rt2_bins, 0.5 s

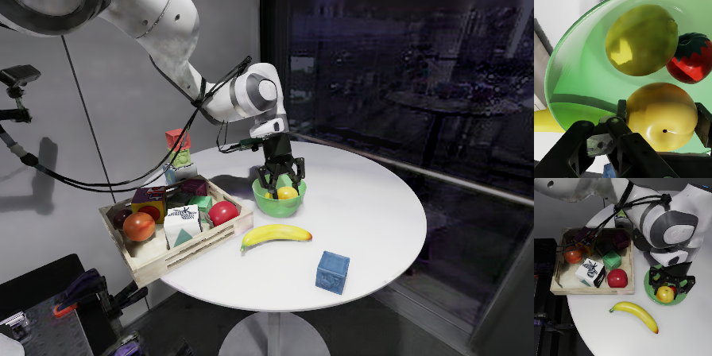R 660 -71 64, -10 -38 -92, 95 -31 2, 57. Camera 194 -491 457, 60 64 -47, 73 -69 -1

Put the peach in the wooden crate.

0 128 128 167 128 129 128 139
